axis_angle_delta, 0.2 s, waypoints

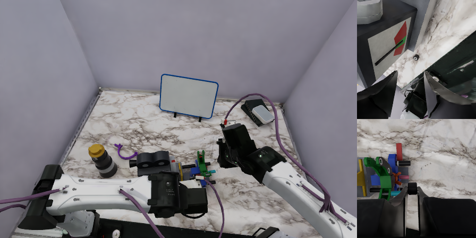R 268 -150 171, 60 17 -78, 25 -97 -2, 15. L 110 74 167, 45 7 -89, -79 -44 -43, 44. Camera -77 5 810, 63 4 -78, 9 -100 3

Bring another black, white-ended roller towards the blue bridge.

right position: -0.2 3.4 0.4; rotation: -0.54 -0.26 -0.80 1.8; gripper: 0.0
left position: -0.5 1.5 -1.5; rotation: 0.34 0.45 -0.83 10.0; gripper: 4.4
